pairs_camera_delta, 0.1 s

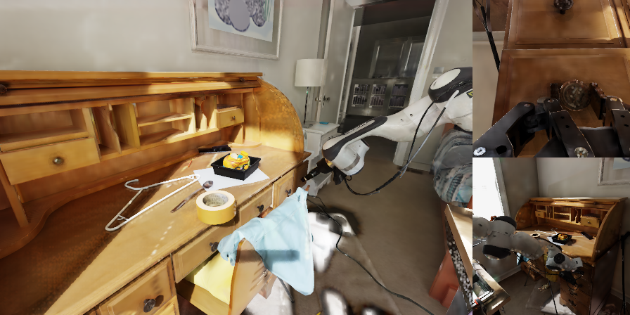R 371 113 1154, -52 53 67, -65 28 -71, 33. Camera 585, -2 -94 -35

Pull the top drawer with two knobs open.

position x=+49 y=+14 z=-38 rotation rx=-0.2 ry=-0.3 rz=-0.9 grip=-33
